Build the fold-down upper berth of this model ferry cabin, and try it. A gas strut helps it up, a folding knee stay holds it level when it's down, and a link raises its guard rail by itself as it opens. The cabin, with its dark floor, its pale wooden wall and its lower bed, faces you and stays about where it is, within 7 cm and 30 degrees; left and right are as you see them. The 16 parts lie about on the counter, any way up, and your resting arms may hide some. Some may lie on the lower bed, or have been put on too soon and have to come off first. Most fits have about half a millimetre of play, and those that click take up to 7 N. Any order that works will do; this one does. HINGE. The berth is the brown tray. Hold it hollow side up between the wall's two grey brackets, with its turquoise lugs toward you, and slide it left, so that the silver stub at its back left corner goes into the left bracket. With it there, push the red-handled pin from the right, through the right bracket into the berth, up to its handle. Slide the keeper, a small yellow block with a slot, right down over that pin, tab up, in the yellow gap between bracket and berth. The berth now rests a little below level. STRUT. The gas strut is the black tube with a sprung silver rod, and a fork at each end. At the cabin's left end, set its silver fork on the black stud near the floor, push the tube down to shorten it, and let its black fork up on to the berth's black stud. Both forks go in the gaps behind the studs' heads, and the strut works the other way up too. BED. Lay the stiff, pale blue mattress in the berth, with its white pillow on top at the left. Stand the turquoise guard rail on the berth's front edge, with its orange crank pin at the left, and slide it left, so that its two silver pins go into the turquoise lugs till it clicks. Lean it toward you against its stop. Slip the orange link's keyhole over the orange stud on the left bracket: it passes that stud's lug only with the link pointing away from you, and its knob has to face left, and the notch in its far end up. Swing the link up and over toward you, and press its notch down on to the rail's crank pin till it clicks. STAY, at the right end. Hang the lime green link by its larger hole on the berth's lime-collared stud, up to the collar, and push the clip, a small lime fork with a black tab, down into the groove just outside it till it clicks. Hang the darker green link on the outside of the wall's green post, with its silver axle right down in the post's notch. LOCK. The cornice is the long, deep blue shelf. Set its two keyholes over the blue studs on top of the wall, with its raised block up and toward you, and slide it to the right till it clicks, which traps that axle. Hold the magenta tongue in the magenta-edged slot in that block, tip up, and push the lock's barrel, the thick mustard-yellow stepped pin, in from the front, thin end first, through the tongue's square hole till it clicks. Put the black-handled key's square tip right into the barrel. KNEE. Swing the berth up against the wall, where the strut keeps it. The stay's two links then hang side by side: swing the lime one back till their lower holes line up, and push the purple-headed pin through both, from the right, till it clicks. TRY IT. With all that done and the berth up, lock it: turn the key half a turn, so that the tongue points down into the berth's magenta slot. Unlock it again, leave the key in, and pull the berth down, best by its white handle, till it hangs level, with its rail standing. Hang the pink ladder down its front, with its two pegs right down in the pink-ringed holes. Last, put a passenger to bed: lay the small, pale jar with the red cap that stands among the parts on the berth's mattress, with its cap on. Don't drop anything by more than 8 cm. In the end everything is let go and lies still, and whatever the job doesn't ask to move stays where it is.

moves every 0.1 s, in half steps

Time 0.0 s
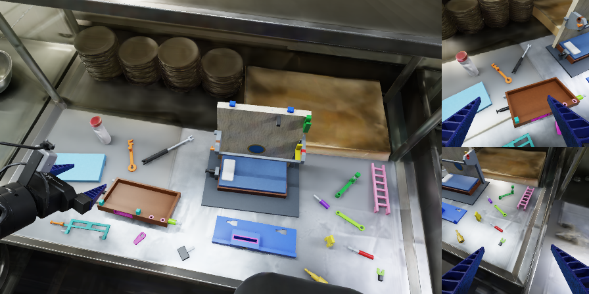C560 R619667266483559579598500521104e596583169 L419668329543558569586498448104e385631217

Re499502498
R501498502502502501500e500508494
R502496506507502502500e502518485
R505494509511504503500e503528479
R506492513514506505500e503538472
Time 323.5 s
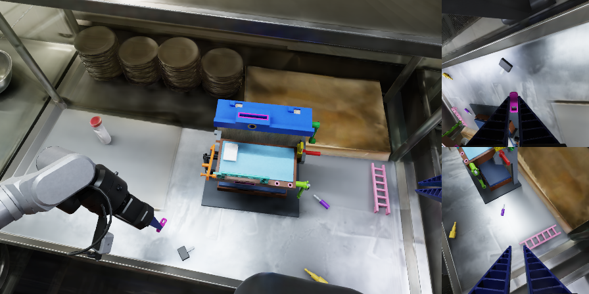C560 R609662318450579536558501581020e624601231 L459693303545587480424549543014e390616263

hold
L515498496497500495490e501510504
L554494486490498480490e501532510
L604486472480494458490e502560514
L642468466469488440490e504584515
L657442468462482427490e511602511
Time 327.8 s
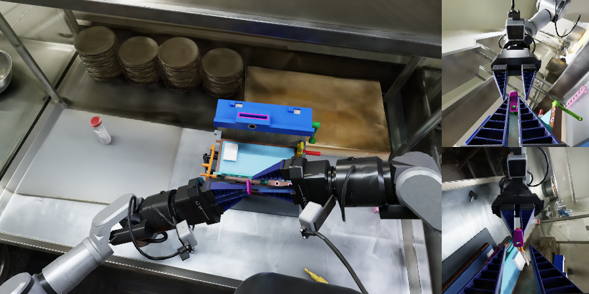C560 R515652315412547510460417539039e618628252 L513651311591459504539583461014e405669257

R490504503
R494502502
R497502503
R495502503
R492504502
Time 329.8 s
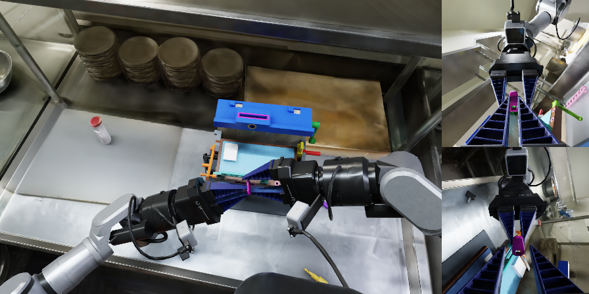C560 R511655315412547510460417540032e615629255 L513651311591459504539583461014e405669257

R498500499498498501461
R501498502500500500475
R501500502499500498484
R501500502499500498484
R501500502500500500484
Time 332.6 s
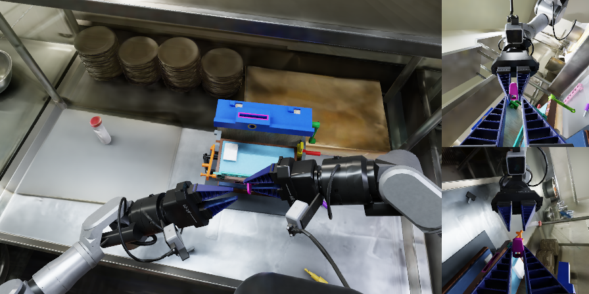C560 R511655316412547509460418540017e615629255 L506654310591459504539583460024e402668254

L492504500
L490504501
L490504501
L490504501
L494504502
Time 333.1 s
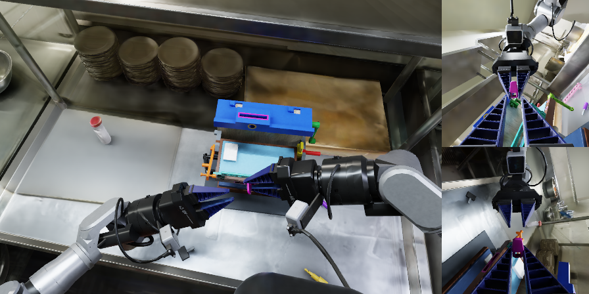C560 R511655316412547509460418540017e615629255 L504655310591459504539583460024e401667253

hold
hold
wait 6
L503496497501504502500e498494507
L511488489502510506500e496486518
L523478479505520511500e494476533
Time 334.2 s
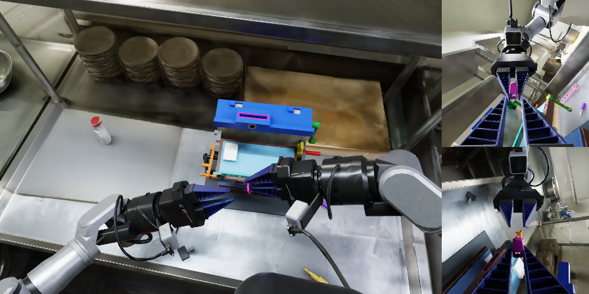C560 R511655316412547509460418540017e615629255 L505654309592462499535584459024e401664256

L532468466509528516500e494462547
L534462458510532522500e492448556
L535464451510534530500e491434560
L530468449512534536500e493422560
L523474453515530541500e494412555
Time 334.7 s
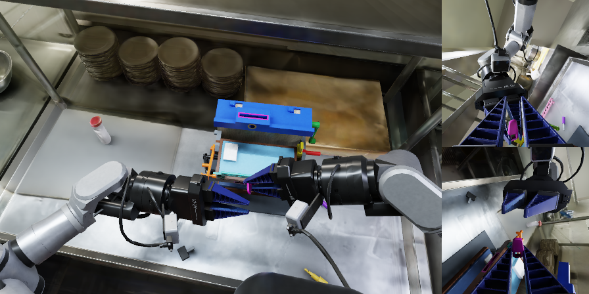C560 R511655316412547509460418540017e615629255 L512646299595489470499592461024e399649269

L513480457516526545500e496402547
L503484466517518549500e497396534
L494488477520508551500e495396520
L486486487519500549500e495400505
L481486497520494544500e497406495
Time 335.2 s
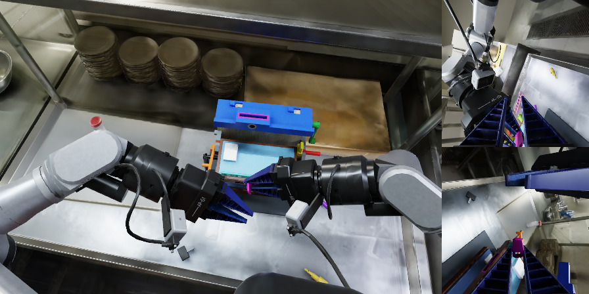C560 R511655316412547509460418540017e615629255 L511643293587535465455586474024e397623275

L479484506521488538500e496416485
L476482513517484533500e494428477
L477480514515484527500e495442474
L479482514513484519500e495456474
L484486509512488513500e494470477
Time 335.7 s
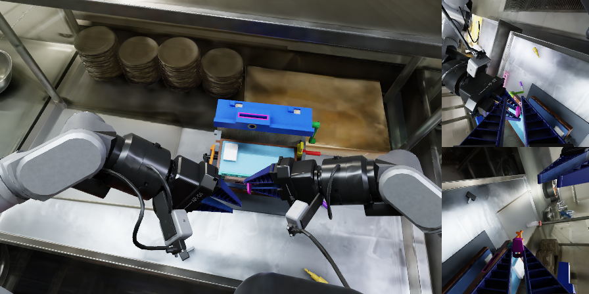C560 R511655316412547509460418540017e615629255 L505638297579559483438575477024e396607270

L491492505508494508500e496482486
L496496501e498494494
hold
hold
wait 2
L502502501e503502505
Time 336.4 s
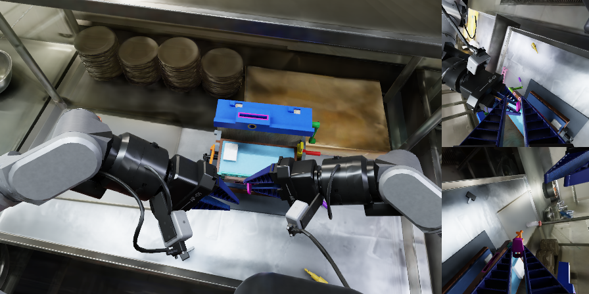C560 R511655316412547509460418540017e615629255 L504637298578562486437574478024e397606270

L507504511497504505500e515508525
L514508521496510509500e533512553
L521512532498512515500e552506569
L524522535498514525500e572494576
L526526536501514535500e590480575
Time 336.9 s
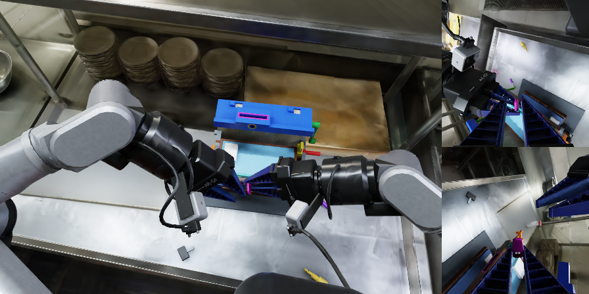C560 R511655316412547509460418540017e615629255 L508642304564573477423562484024e408606283

L522526537505510540500e598468563
L518522535508508539500e592460544
L510514528509504535500e578462527
L503506520506502523500e549474514
L503500510502500508500e520488505
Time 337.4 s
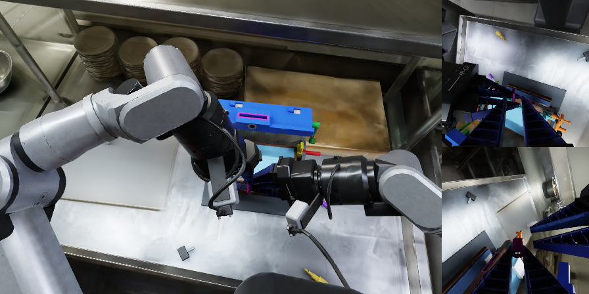C560 R511655316412547509460418540017e615629255 L511647310540589479409539490024e426599292

hold
hold
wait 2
L504504499
L503508497502502499500
L503512495
